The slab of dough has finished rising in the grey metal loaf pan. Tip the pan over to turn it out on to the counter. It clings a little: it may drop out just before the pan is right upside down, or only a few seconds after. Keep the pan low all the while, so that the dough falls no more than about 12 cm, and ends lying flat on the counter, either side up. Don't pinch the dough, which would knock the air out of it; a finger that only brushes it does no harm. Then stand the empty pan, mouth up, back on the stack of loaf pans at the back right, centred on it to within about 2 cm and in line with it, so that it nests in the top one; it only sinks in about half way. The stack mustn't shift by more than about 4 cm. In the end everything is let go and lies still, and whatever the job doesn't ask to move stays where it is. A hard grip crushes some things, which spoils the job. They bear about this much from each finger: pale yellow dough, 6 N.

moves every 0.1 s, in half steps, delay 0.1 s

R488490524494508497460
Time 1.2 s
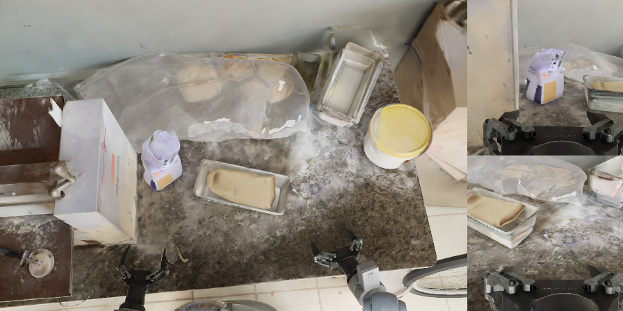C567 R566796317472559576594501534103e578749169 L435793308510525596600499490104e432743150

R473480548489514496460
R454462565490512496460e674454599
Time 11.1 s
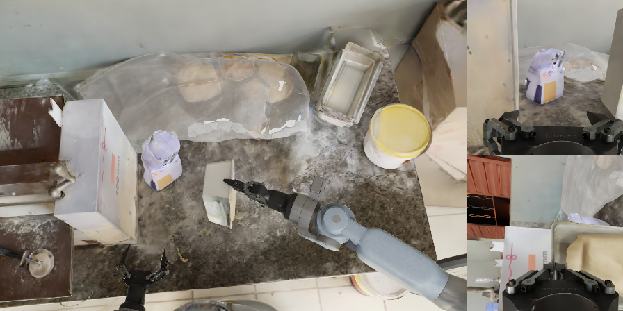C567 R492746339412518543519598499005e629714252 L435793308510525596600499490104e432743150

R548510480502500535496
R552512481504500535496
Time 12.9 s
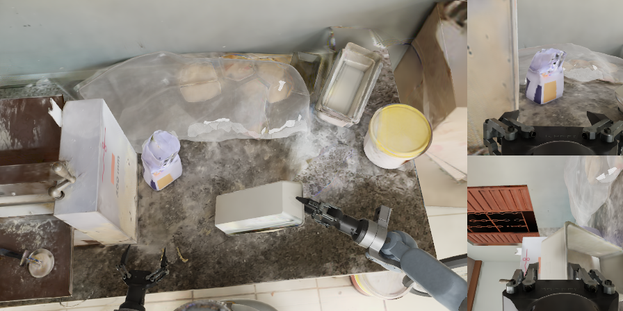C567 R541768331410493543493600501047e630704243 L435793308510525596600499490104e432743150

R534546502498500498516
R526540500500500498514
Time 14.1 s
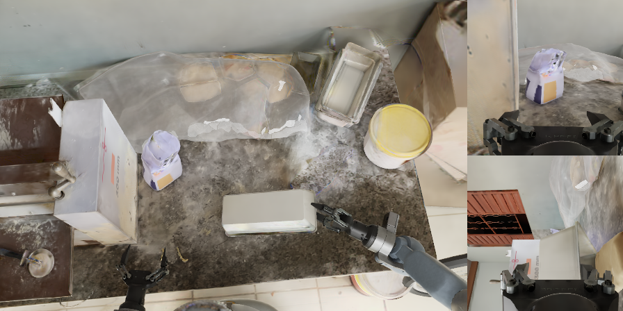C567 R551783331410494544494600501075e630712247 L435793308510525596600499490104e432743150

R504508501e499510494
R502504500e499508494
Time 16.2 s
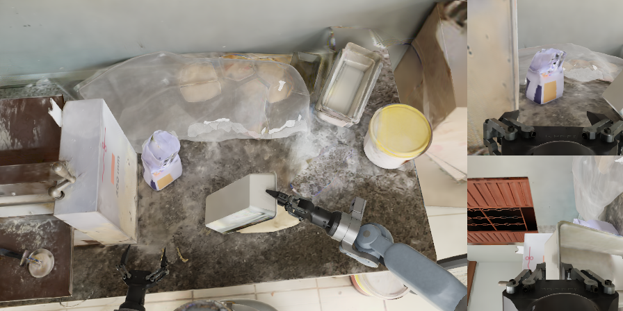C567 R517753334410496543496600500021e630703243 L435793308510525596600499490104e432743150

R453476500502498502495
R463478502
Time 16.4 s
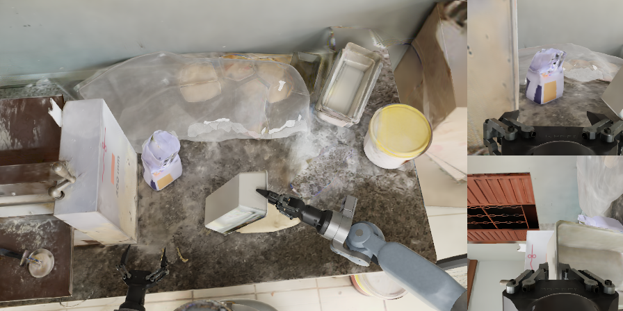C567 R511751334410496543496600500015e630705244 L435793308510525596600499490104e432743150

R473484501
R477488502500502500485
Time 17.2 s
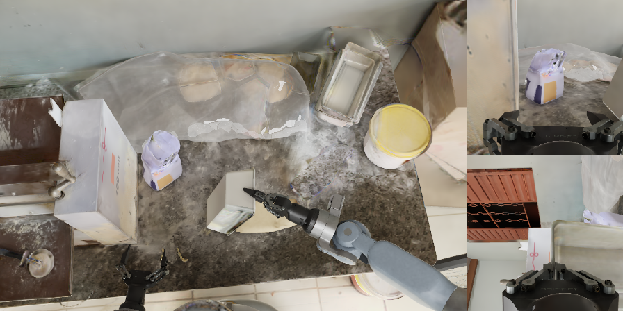C567 R503749334410495543495600501005e630710246 L435793308510525596600499490104e432743150

R489492502
R494492501
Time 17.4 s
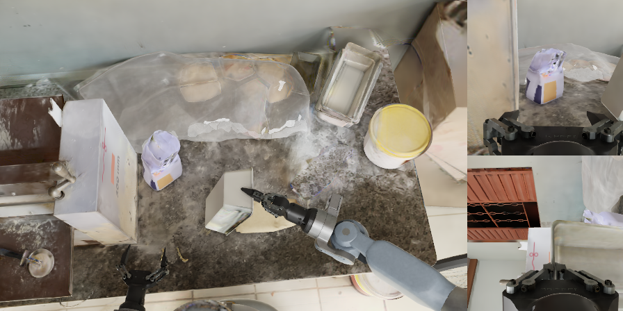C567 R502748334410496543495600500005e630711247 L435793308510525596600499490104e432743150

R498492502
R498492502
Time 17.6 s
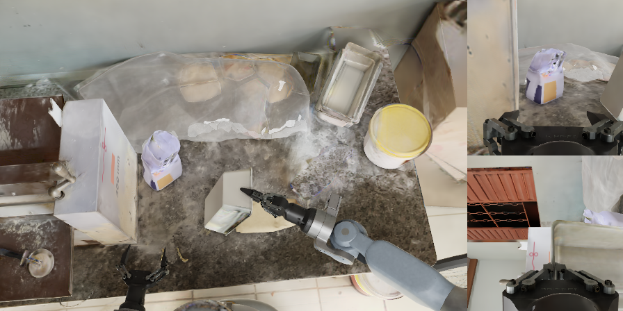C567 R501748334410496543495600500005e630711247 L435793308510525596600499490104e432743150

R498492502
R498494500
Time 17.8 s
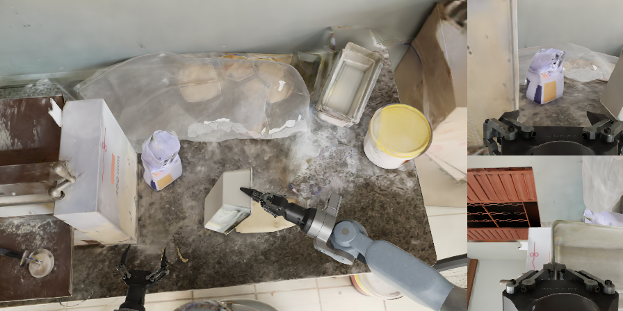C567 R501748334410495543495600501005e630711247 L435793308510525596600499490104e432743150

R500496500
hold
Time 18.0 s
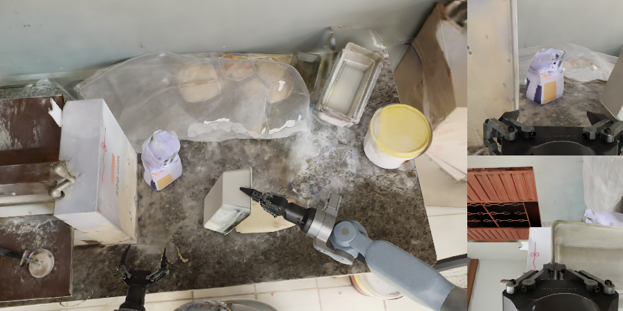C567 R501748334410495543495600501005e630711247 L435793308510525596600499490104e432743150

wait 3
R486486489500484502496
R469472480499468504496
R465464482502462502496
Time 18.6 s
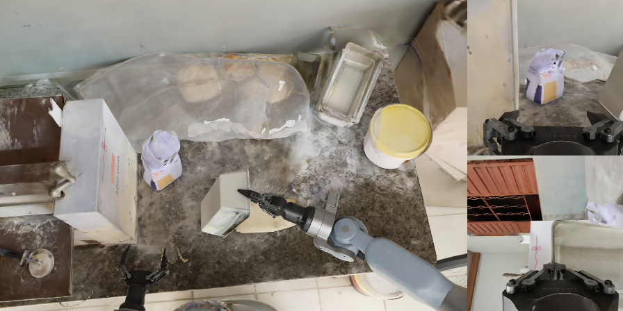C567 R499746332406494535494600500005e629713248 L435793308510525596600499490104e432743150

R467466482500464500496
R469464480503466492496
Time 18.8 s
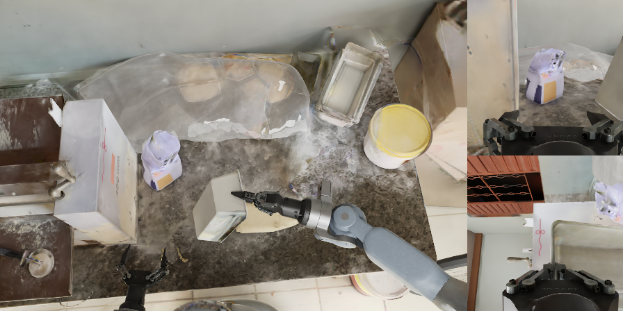C567 R495742329402494521493600498005e628717251 L435793308510525596600499490104e432743150

R470464476506466487496
R479464480512478480496
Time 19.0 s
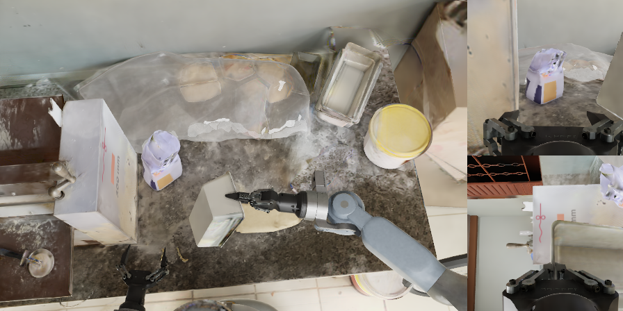C567 R491739326400496509496600499005e627719255 L435793308510525596600499490104e432743150

R492480486507482481496e495386550
R496474485512480478496e480326557
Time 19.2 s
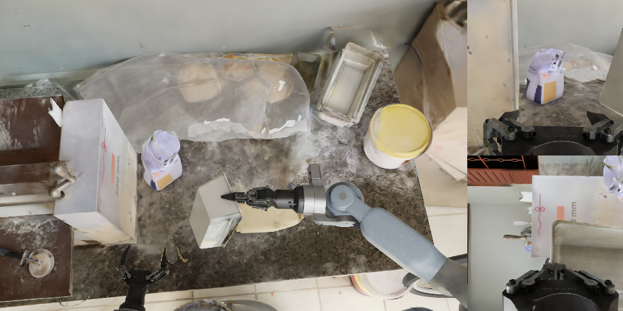C567 R489736324400501503501600501005e627713260 L435793308510525596600499490104e432743150

R508482491514484466496e468294545
R524480502522488455496e454260522
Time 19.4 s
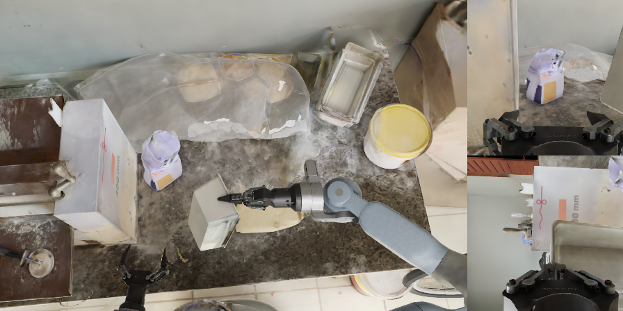C567 R487734322400504497504600503005e626705265 L435793308510525596600499490104e432743150

R546484518528496444496e447250489
R566488532533502439496e440252459
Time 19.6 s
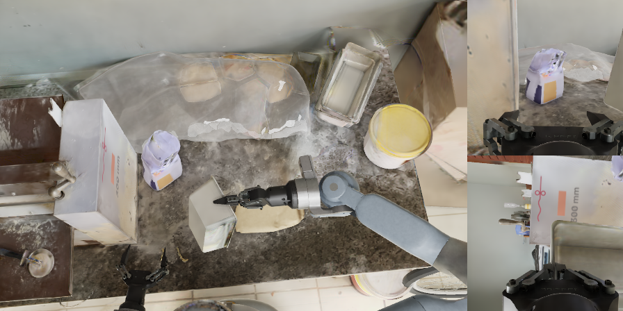C567 R485733320401511492511599507005e623693269 L435793308510525596600499490104e432743150

R580488544535508437496e432270435
R584488553537512441496e430306423
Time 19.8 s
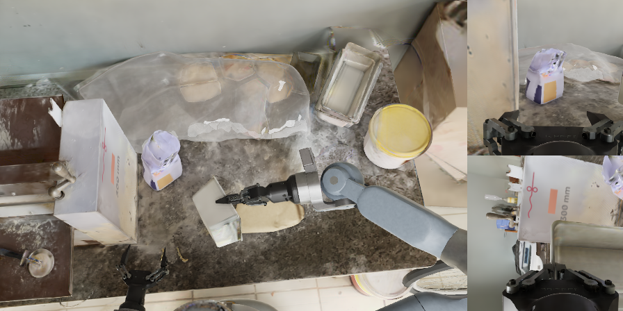C567 R488733321404527492526595515005e619675268 L435793308510525596600499490104e432743150

R576490552531512451496e433356432
R558500542523508461496
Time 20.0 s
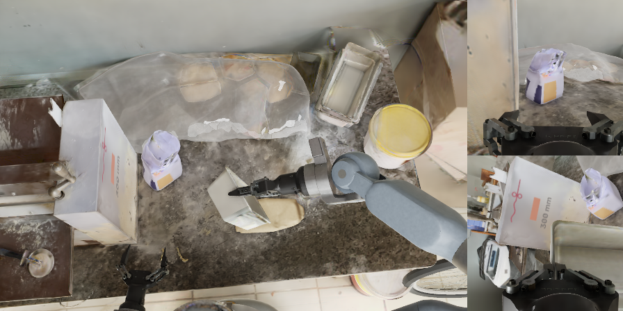C567 R496732326411546500545586525005e612658261 L435793308510525596600499490104e432743150

R553510544518504465496
R557508548518504465496e434428481
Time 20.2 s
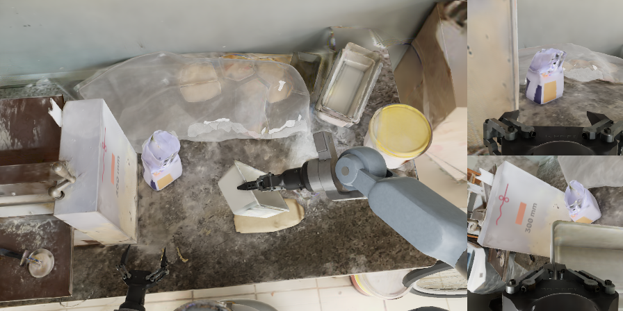C567 R502733330418557506556577530005e606649257 L435793308510525596600499490104e432743150

R560510553518504465496e432432484
R561510555518504467496
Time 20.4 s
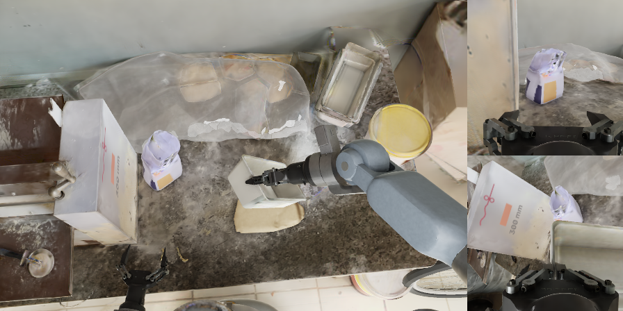C567 R507734334426566510565568534005e600642255 L435793308510525596600499490104e432743150

R543508542512504478496
R543508542512502480496e449464503
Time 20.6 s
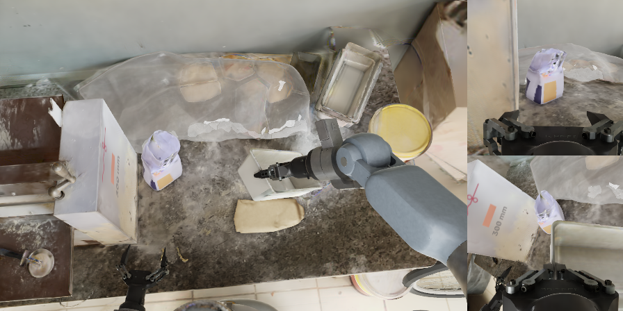C567 R512734339433573514572559537005e595637254 L435793308510525596600499490104e432743150

R552514550513500474496e438460508
R554512552513500474496
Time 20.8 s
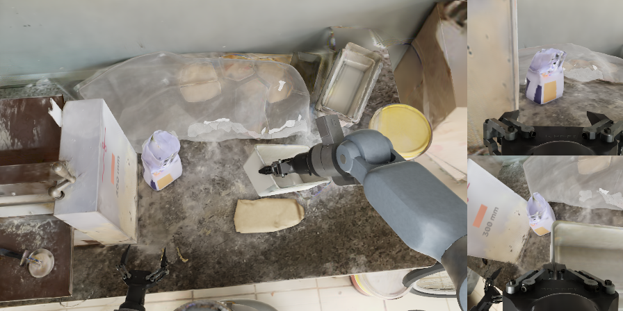C567 R516735342438577517576552539005e591634255 L435793308510525596600499490104e432743150

R552512552512500478496
R556516554512498478496e458482519
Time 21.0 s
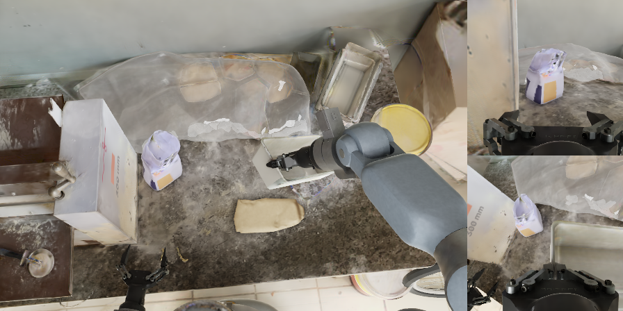C567 R521736347445581520580544542005e586632256 L435793308510525596600499490104e432743150

R559516559514498476496e447478523
R540510537509500483496
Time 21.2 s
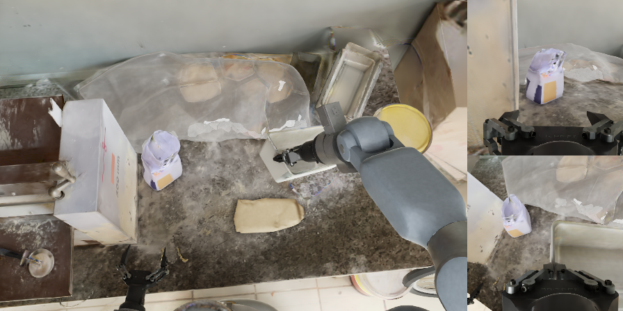C567 R526738352451584523582536545005e583630258 L435793308510525596600499490104e432743150

R538512537507498485496
R548518549509496481496
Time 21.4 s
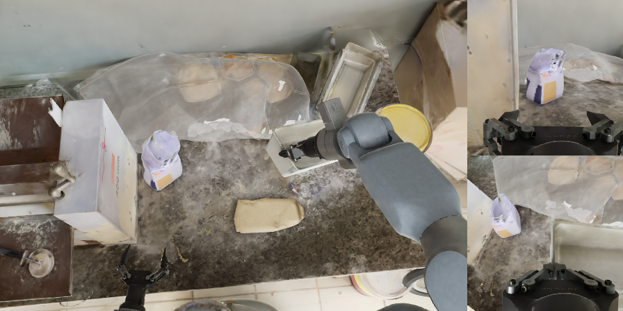C567 R529739355455586525583530546005e580629259 L435793308510525596600499490104e432743150

R559518561512496480496e472498532
R542510542508498487496e470494521
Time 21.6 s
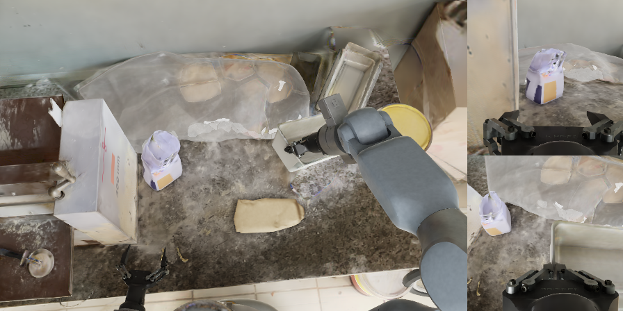C567 R534741360460588527584524549005e578629262 L435793308510525596600499490104e432743150

R542512542508496487496
R550520549511492484496
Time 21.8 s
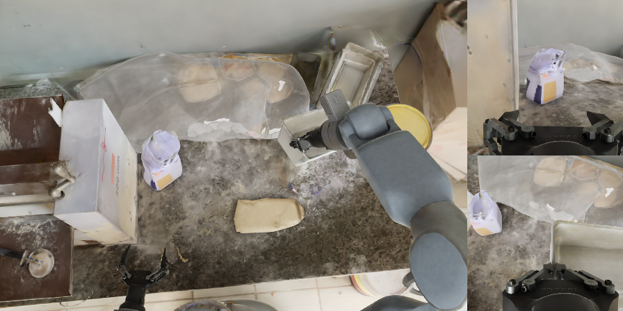C567 R537742364463588528584519550005e576629264 L435793308510525596600499490104e432743150

R559522559511492482496
R542512542506496487496
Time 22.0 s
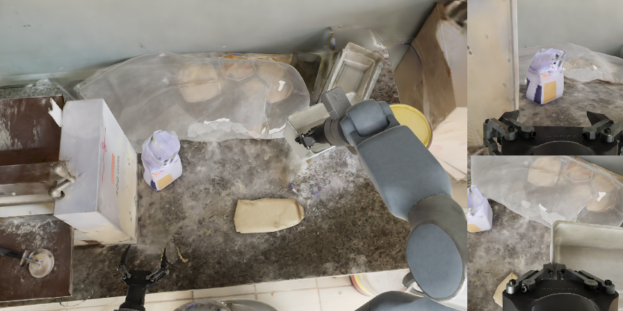C567 R542744368467589530583512554005e575630267 L435793308510525596600499490104e432743150

R542512542508494489496
R548518551510490488496
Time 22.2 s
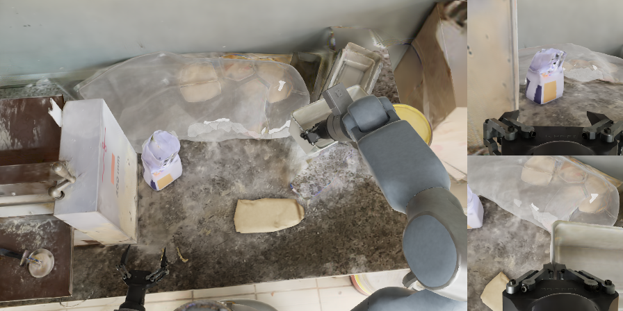C567 R545745372470590532582508556005e575631270 L435793308510525596600499490104e432743150

R557524559511490486496
R542516542508494489496
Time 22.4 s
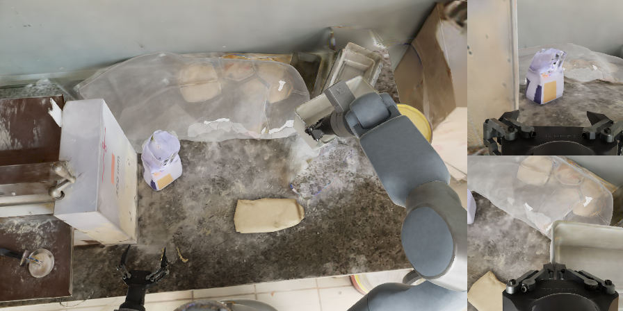C567 R550748377472590533580502560005e576633273 L435793308510525596600499490104e432743150

R540514541508494491496e527526523
R548520551508488489496e535534530
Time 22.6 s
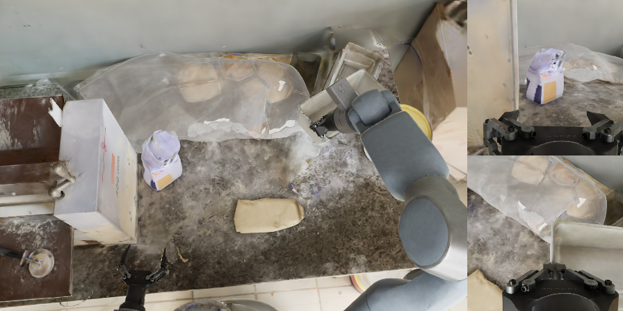C567 R553749380474590535578498562005e577635276 L435793308510525596600499490104e432743150

R557526559510486488496
R537514543508492491496
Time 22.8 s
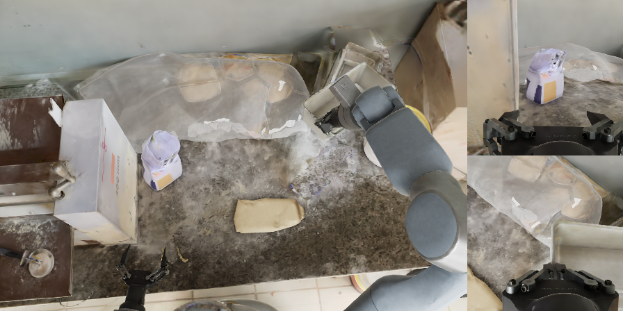C567 R557752385476590536575494566005e580638279 L435793308510525596600499490104e432743150

R538516541507492493496
R546522551510484492496e533542530
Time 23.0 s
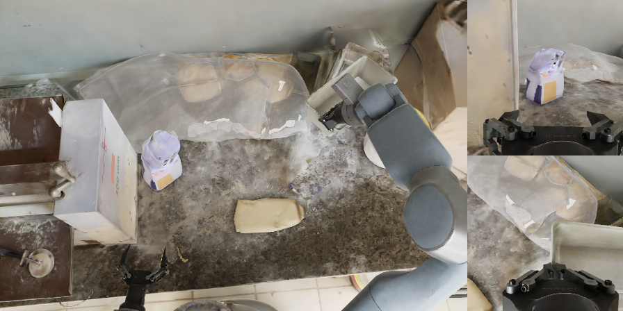C567 R560753389476590537572491569005e581641282 L435793308510525596600499490104e432743150

R557528557510484492496e541554535
R539516543507490495496
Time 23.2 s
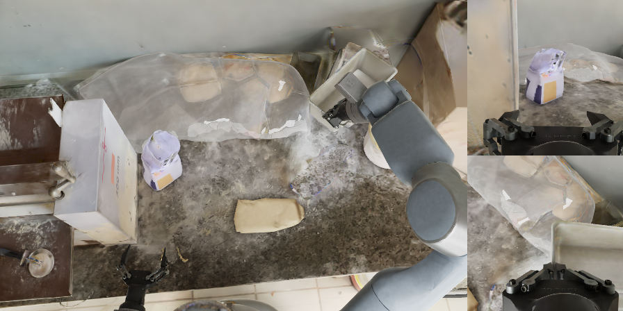C567 R565756393476590538567487573005e584644285 L435793308510525596600499490104e432743150

R537516545507488495496
R542522552509482493496
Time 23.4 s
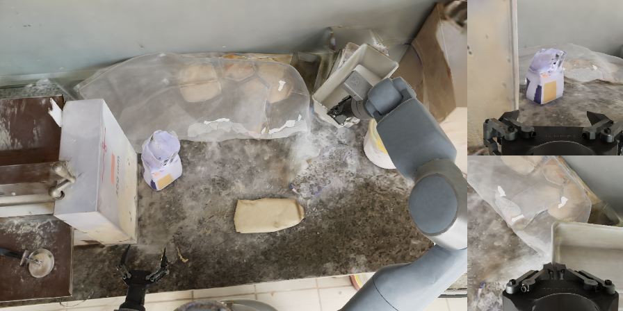C567 R567758397475589538564485576005e586648288 L435793308510525596600499490104e432743150

R554530554508484491496e518552538
R542520540505488495496e518542525
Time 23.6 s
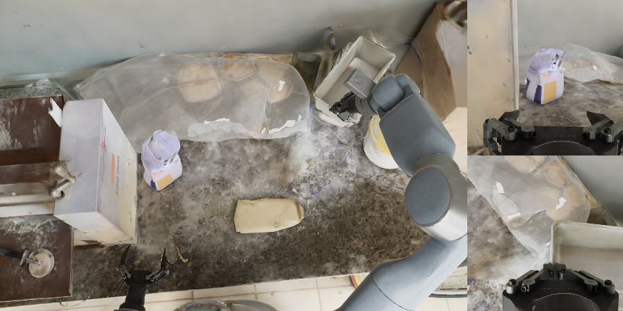C567 R571761401474589538558482580005e586652291 L435793308510525596600499490104e432743150

R532512538507490497496
R530512536507488497496
